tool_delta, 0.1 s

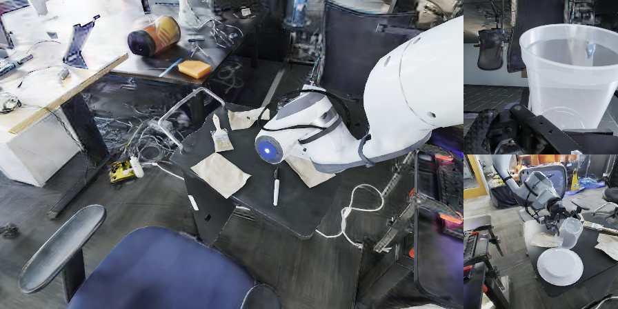R 241 446 694, 49 22 85, -87 1 50, 79. Camera 586, -1 69 72, 100 1 0

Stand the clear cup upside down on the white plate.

R489472530512503503460
